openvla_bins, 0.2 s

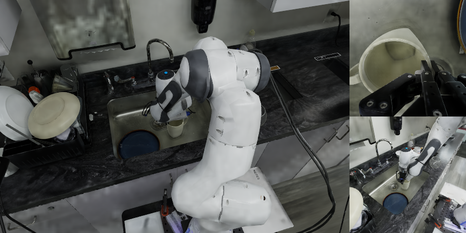R -41 31 1171, -1 59 81, -98 16 -13, 6. Camera 868, 0 -65 -76

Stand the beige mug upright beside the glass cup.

127 121 118 128 128 128 1
